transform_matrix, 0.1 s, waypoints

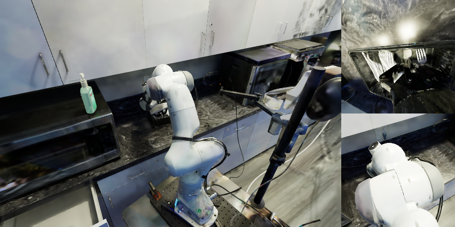R 595 -322 227, -10 -34 -93, 46 82 -35, 12. Camera -302 401 1071, 61 -55 -57, -66 -75 1
matrix: -0.882 0.460 -0.101 0.595 0.465 0.817 -0.340 -0.322 -0.074 -0.348 -0.935 0.227; gripper: 0.012

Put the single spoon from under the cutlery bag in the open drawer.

matrix: -0.882 0.461 -0.101 0.599 0.466 0.818 -0.336 -0.325 -0.072 -0.344 -0.936 0.227; gripper: 0.019
